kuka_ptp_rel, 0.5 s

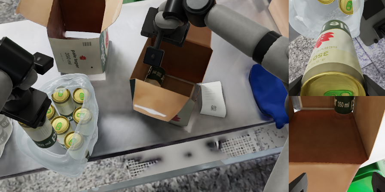R joints -88 38 -73 -80 -15 -23 -73, 529 -135 315, 23 -11 -97, 53 85 3, 64. L joints -123 50 -99 -94 82 78 -37, 342 217 387, 0 0 -100, -58 -81 0, 56. Camera -8 40 1100, 43 -10 -90, -22 -98 0

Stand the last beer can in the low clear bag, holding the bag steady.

R: PTP_REL {A1 7.28, A2 -0.05, A3 -1.11, A4 1.38, A5 -6.63, A6 4.01, A7 13.02}
R: GRIP(64.4)
L: PTP_REL {A1 -2.47, A2 -2.05, A3 -5.37, A4 1.00, A5 3.48, A6 -3.91, A7 1.19}
L: GRIP(45.2)
